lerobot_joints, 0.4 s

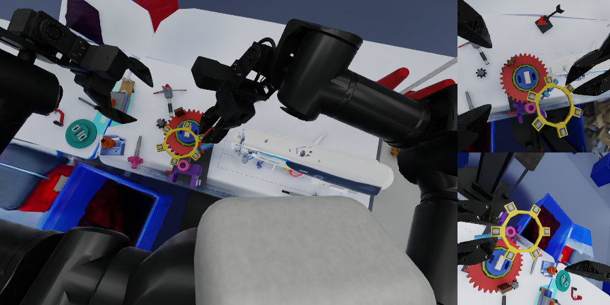R joints 95 -165 -104 -103 -46 53 63, 286 159 310, -45 47 -76, 84 52 -17, 19. L joints -164 106 -148 -129 10 28 -96, 329 326 321, 0 -38 -93, -99 14 -5, 91. Camera 149 58 863, 20 5 -98, 24 -97 0
{"right_j1.pos": 95.3, "right_j2.pos": -165.4, "right_j3.pos": -103.6, "right_j4.pos": -103.0, "right_j5.pos": -45.6, "right_j6.pos": 53.3, "right_j7.pos": 63.1, "right_grip.pos": 20, "left_j1.pos": -163.8, "left_j2.pos": 105.6, "left_j3.pos": -147.7, "left_j4.pos": -129.2, "left_j5.pos": 10.5, "left_j6.pos": 27.7, "left_j7.pos": -96.2, "left_grip.pos": 99}

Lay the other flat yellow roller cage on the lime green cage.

{"right_j1.pos": 95.3, "right_j2.pos": -171.2, "right_j3.pos": -95.9, "right_j4.pos": -95.6, "right_j5.pos": -33.9, "right_j6.pos": 49.5, "right_j7.pos": 57.6, "right_grip.pos": 5, "left_j1.pos": -163.8, "left_j2.pos": 105.6, "left_j3.pos": -147.7, "left_j4.pos": -129.2, "left_j5.pos": 10.5, "left_j6.pos": 27.7, "left_j7.pos": -96.2, "left_grip.pos": 100}
